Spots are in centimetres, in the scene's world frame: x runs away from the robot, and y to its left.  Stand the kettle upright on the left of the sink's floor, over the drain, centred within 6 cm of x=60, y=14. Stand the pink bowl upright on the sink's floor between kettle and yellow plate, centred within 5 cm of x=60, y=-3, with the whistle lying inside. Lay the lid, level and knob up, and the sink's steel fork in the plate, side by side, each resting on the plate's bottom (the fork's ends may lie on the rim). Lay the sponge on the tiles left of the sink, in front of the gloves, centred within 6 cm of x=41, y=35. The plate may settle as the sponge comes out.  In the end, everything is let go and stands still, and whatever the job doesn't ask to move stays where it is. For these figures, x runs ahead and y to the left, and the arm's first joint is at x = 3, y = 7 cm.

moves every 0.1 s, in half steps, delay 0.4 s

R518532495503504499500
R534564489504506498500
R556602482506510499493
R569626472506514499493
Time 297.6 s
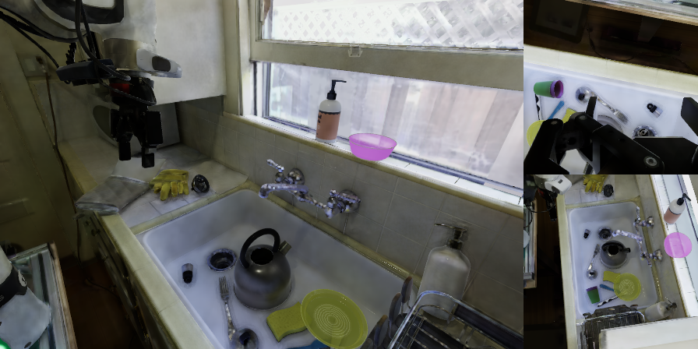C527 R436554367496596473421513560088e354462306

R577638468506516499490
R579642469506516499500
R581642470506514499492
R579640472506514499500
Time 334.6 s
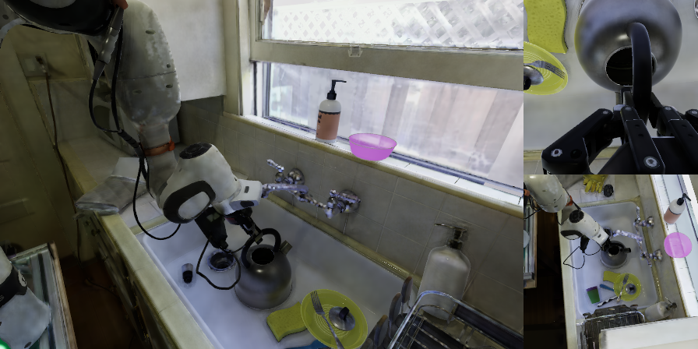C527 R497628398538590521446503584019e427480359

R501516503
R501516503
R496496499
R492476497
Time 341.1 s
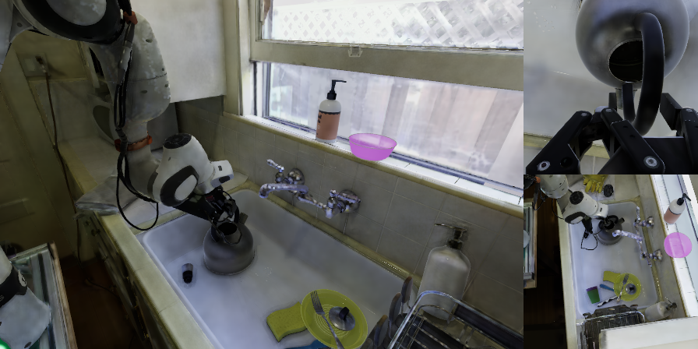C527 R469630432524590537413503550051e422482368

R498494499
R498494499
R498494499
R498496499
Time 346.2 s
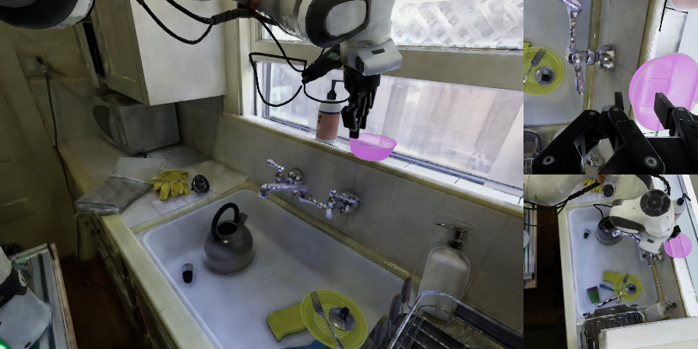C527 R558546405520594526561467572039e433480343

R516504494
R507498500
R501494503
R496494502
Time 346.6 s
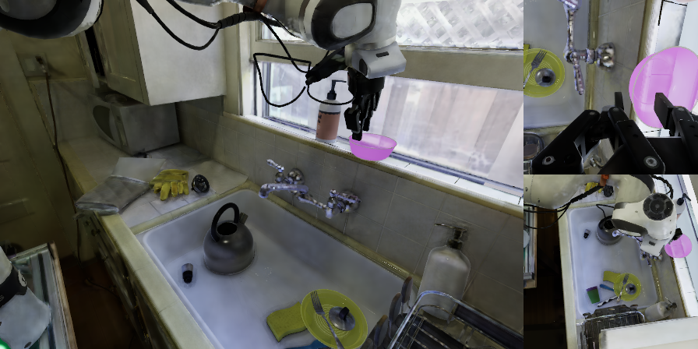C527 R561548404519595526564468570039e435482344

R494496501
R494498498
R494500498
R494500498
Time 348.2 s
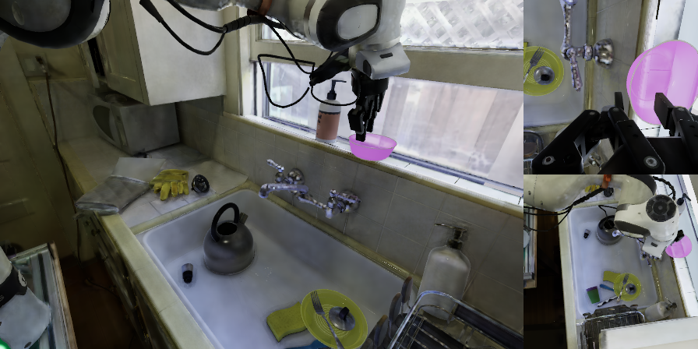C527 R562548404520595525565468569039e437483344

hold
hold
R508520510
R515542517
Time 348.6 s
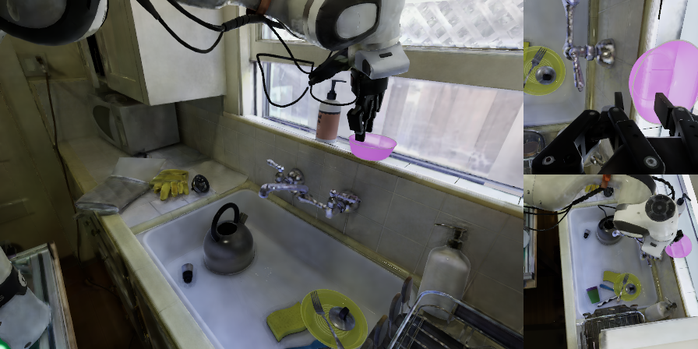C527 R562548403520595525565469569039e436483344

R518556519
R523564523
R525560520
R525552517
R524540514
R521528512
R520520509
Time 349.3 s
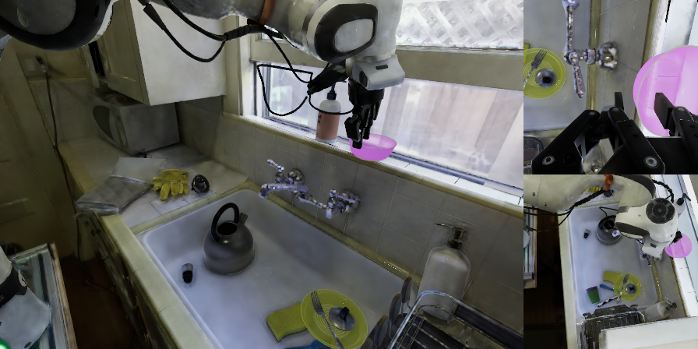C527 R562554405519595525565469570039e437484345

R520514509
R519510508501500496461
R519508508501500496461
R517508507501500496464
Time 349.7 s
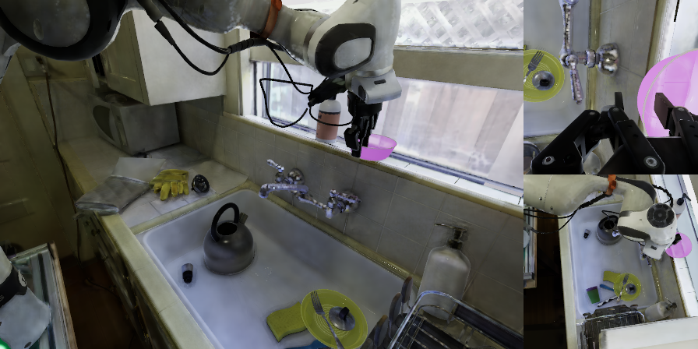C527 R563560406519595525565469570039e439487345

R517508507502500497473
R516508506502502497483
R514508504501500498493
R509512504
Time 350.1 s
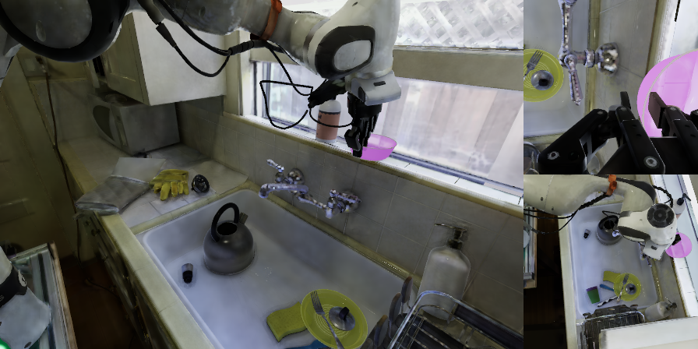C527 R563560407519595524564469570022e439487346

R508510503
R508510503
R505510503
R505510503
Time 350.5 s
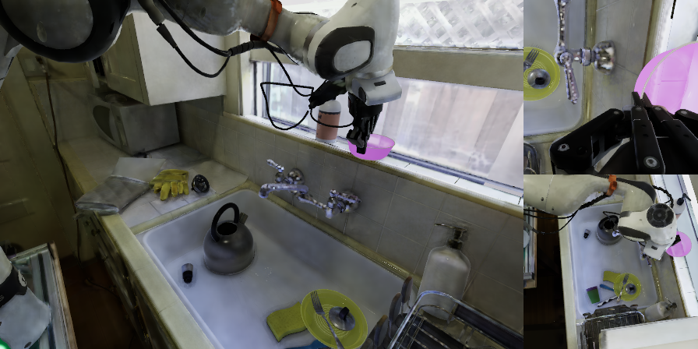C527 R564560407521595525564468570003e439487346

R502510501
R499510502
R488492492
R477472484
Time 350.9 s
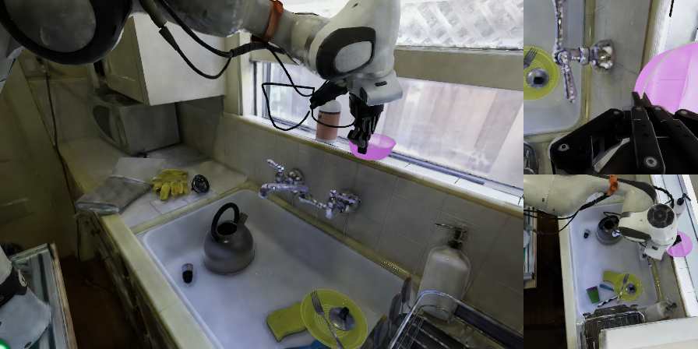C527 R565560407521594525564467569003e440488346

R466468472
R460466463
R451464458
R450462457
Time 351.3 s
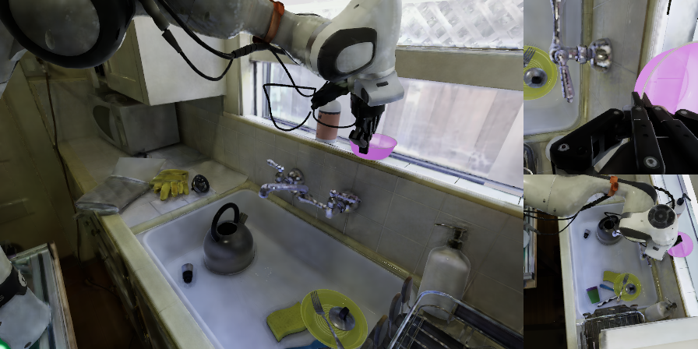C527 R566560407521594525564467569003e440488346

R453462466
R454460472
R455460477
R457460478
R457460478
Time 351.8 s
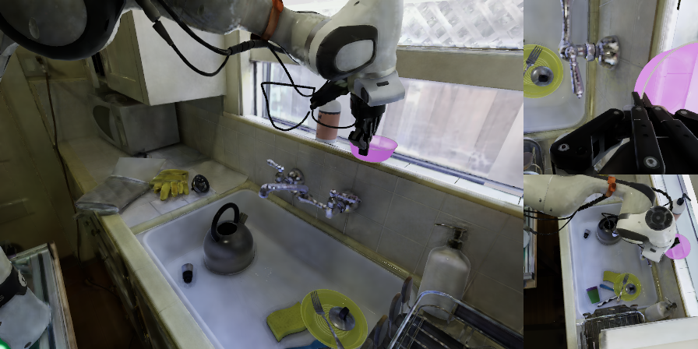C527 R564560403520595524565469569003e439486345

R460460478
R463462483
R467462488505498496498
R471464493507498497498
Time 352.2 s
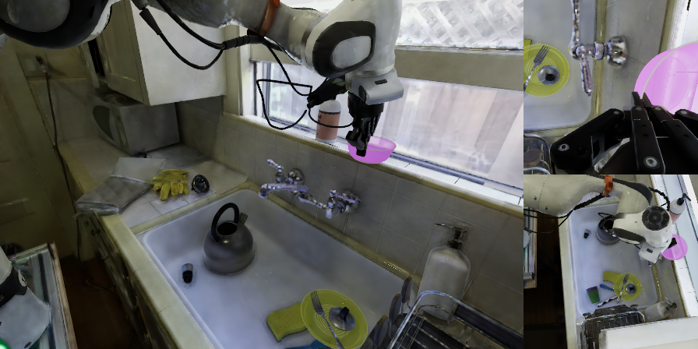C527 R562559401520595523565470570003e437483343

R475466495507498497498
R476466496507498497498
R476466496507498497498
R476468496506498499498
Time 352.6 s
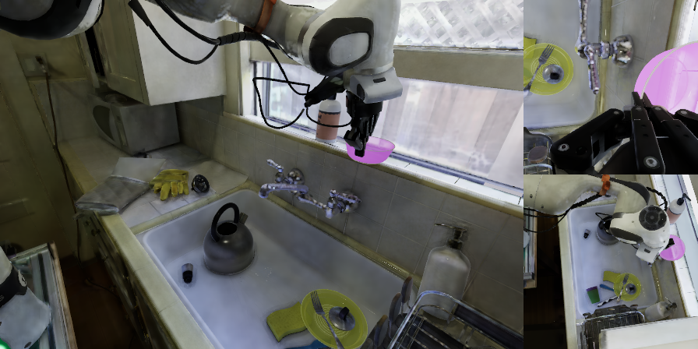C527 R560558399519596522565471570003e435481342

R476476496
R481488497
R488500499
R494506501
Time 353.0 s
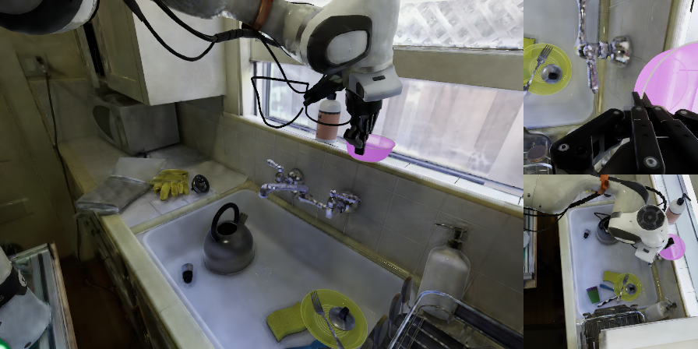C527 R559556399520595524565469570003e434480342

R503508502
R506506502
R509502501
R509500501
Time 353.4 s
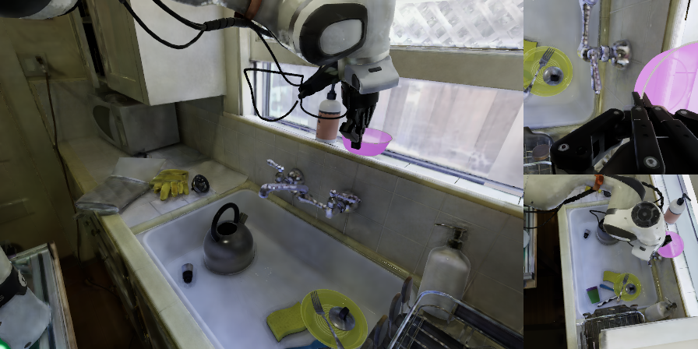C527 R556553398520595525564468570003e431477341

R508500503
R508500503
R508500503
R508500503
R508500503
R508500503
R506500502
R503500502
hold
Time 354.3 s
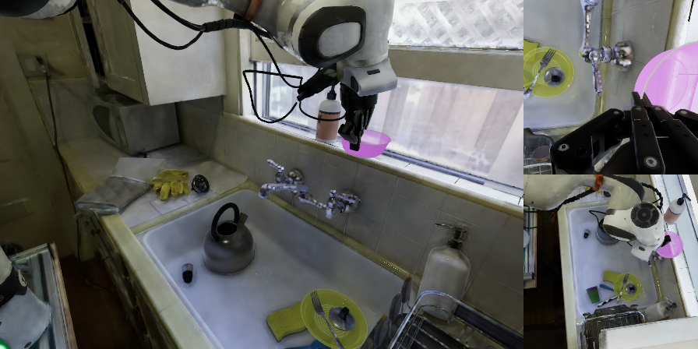C527 R556554398520595525564468570003e431477341

hold
hold
hold
hold
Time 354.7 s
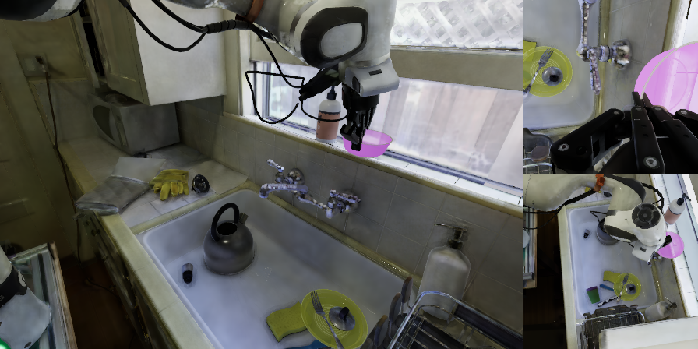C527 R557554398520595525564468569003e431477341

R466508479498502499498
R436516459496504499498
R399524432494508498498
R369526412492510497498
R348526396493512496498
R336526389493512496498
R332540392493512496498
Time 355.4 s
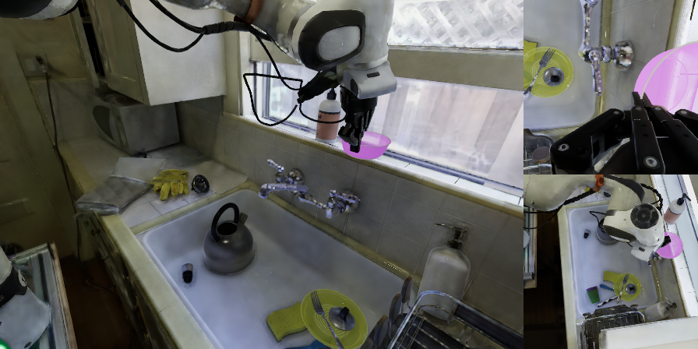C527 R555556397520595525565468569003e430476340

R334556396493512496498
R347580409493510496498
R362600419493508496498
R382618435494506494498
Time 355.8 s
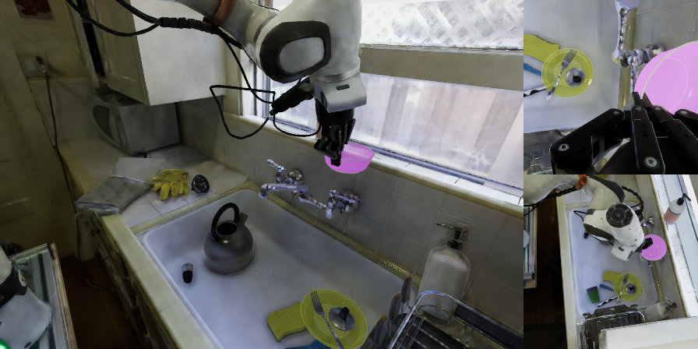C527 R540560387522595521567470567003e417467337

R402630449496506495498
R419636462496504495498
R431640473496504495498
R442644483
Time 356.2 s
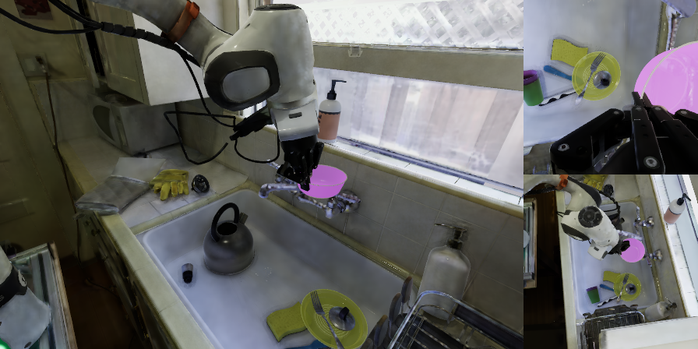C527 R522572376523596517570471565003e406461334

R447650489
R451652491
R453652495498500496498
R453650502499498497498
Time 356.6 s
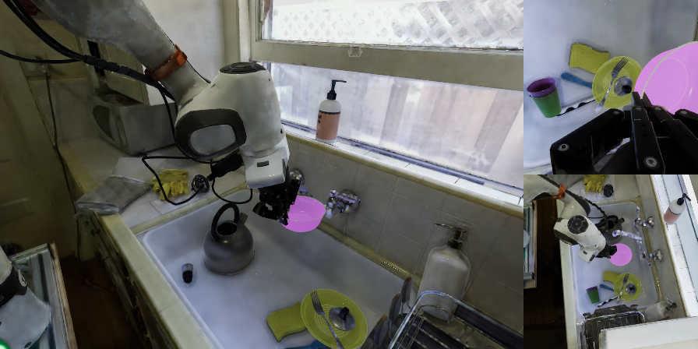C527 R512593371525596514571472564003e408462335

R454648510499494497498
R457646521501488498498
R459644533503484499498
R464638553507476500498
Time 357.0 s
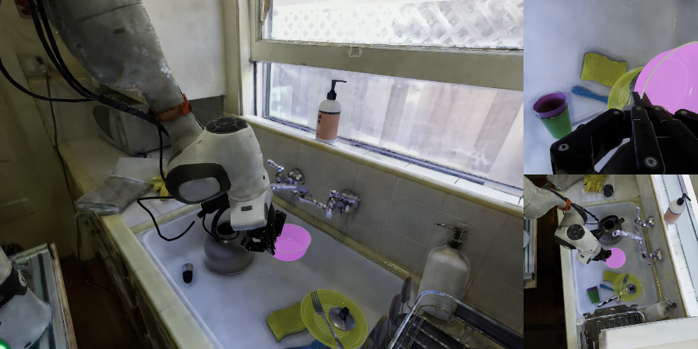C527 R505615370525596513571472564003e421469338

R471636568512472501498
R477632576513468502498
R481630579515466503498
R487618569513470502498
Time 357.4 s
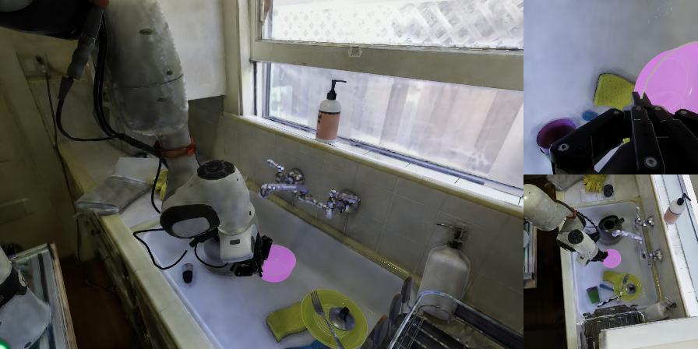C527 R498637373524596515568473568003e435482341

R494608556513476499498
R500582536509484497498
R503560521507492497498
R504536512505494496498
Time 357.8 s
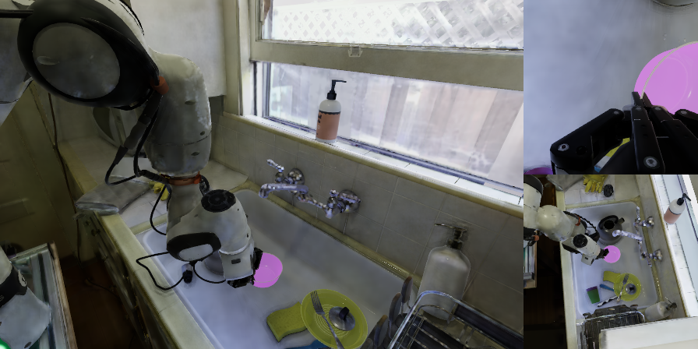C527 R492656384517596522558472576003e448498341

R503520509505496496498
R503510507503496495498
R501504506
R498504503
